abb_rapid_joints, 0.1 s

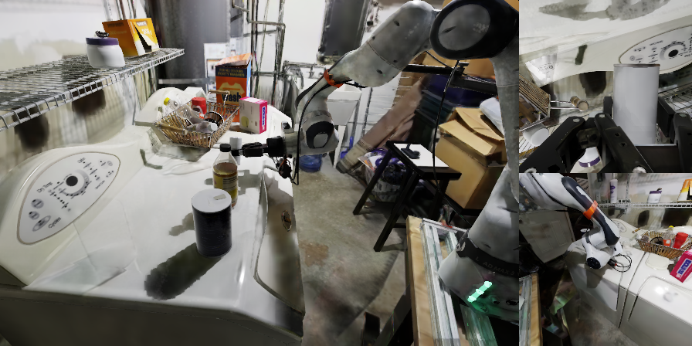R joints -14 28 -1 -118 126 120 -136, 727 -34 88, 85 50 -14, -46 85 27, 41. Camera 345 625 468, 34 -79 -52, -90 -43 5
MoveAbsJ [-13.9,28.5,-1.0,-117.7,125.8,119.8,-136.0], vmax, fine, tool0;
g_MoveTo 40.9;

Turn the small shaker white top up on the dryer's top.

MoveAbsJ [-12.1,30.1,-2.9,-117.1,124.1,120.1,-151.1], vmax, fine, tool0;
g_MoveTo 0.9;
